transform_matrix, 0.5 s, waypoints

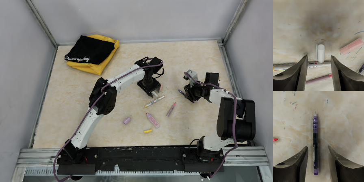R 327 -278 34, 53 47 -70, 67 -75 0, 34. L 346 -88 21, 11 -14 -98, 62 -76 17, 38. Camera -162 -26 962, 49 4 -87, 0 -100 -4
right matrix: 0.524 0.666 0.531 0.327 0.469 -0.746 0.472 -0.278 0.711 0.002 -0.703 0.034; gripper: 0.034
left matrix: 0.774 0.624 0.109 0.346 0.633 -0.762 -0.135 -0.088 -0.002 0.174 -0.985 0.021; gripper: 0.038

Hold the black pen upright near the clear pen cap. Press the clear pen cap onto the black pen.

right matrix: 0.528 0.660 0.534 0.322 0.465 -0.752 0.467 -0.278 0.710 0.002 -0.704 0.013; gripper: 0.026
left matrix: 0.772 0.623 0.125 0.349 0.636 -0.757 -0.150 -0.091 0.001 0.195 -0.981 0.010; gripper: 0.031
